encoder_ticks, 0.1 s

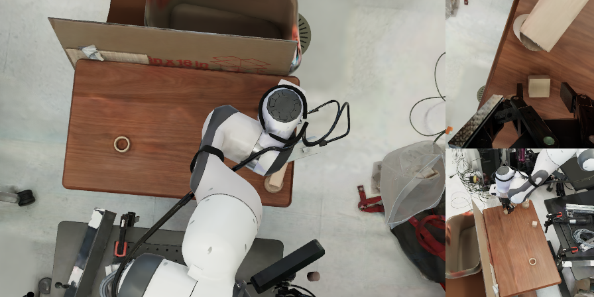R joints -13 39 -5 -102 4 142 -45, 622 -201 33, -1 0 -100, -43 90 0, 53. Camera 420 -106 1411, 10 1 -99, 13 -99 0
1895,2491,1993,885,2090,3659,1537,53

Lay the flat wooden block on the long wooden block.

1892,2503,1996,890,2095,3671,1534,53
